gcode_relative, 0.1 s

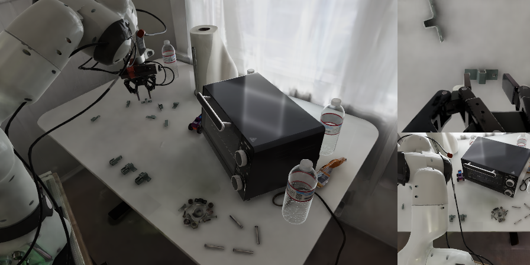R 476 522 30, 0 -1 -100, -93 36 -1, 47. Camera 190 -541 647, 35 70 -62, 86 -51 -9

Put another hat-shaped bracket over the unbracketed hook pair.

G91 G1 X0.0 Y0.0 Z0.0 A0.1 B0.1 C-0.1 S46.0
